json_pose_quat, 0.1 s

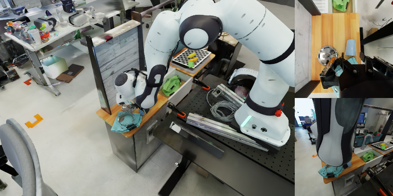R 522 174 46, 1 -38 -93, -100 -3 0, 63. Camera -13 716 898, 48 -53 -70, -74 -67 0
{"arm": {"position": [0.522, 0.174, 0.046], "rotation": [0.135, 0.704, -0.684, 0.139], "gripper": 0.063}}

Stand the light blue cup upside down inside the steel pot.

{"arm": {"position": [0.521, 0.156, 0.034], "rotation": [0.228, 0.668, -0.671, 0.225]}}
